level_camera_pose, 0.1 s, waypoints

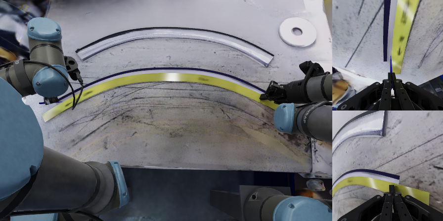R 341 734 303, -44 86 24, 76 50 -41, 0. L -438 696 281, -39 88 -27, 56 0 -83, 5. Camera 752, -2 95 33, 100 2 0
R585684326456586524576550459000 L391674320461588473556500417005

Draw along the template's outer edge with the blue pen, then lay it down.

L390674320461588473556500417000
